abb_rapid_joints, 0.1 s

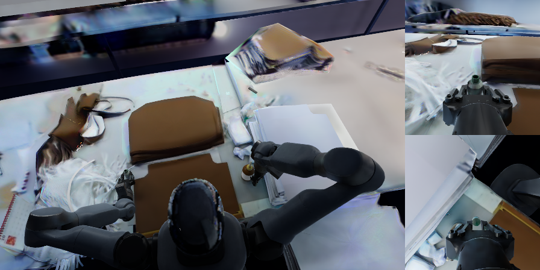R joints -79 -49 30 127 -69 46 9, 303 -297 163, 0 0 -100, -64 77 0, 21. L joints 152 18 -67 -112 -90 -34 -45, 502 396 38, 88 16 -46, 18 -98 0, 37. Camera -139 -14 1284, 56 -4 -83, -10 -99 -3
T_ROB_R: MoveAbsJ [-78.6,-49.2,30.3,126.9,-69.4,45.7,8.6], vmax, fine, tool0;
T_ROB_R: g_MoveTo 21.4;
T_ROB_L: MoveAbsJ [151.8,18.1,-67.2,-112.0,-89.9,-33.8,-44.8], vmax, fine, tool0;
T_ROB_L: g_MoveTo 37.4;

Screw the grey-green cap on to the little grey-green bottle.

T_ROB_R: g_MoveTo 0.0;
T_ROB_L: MoveAbsJ [151.9,18.1,-67.2,-112.2,-89.6,-33.8,-45.0], vmax, fine, tool0;
T_ROB_L: g_MoveTo 0.0;
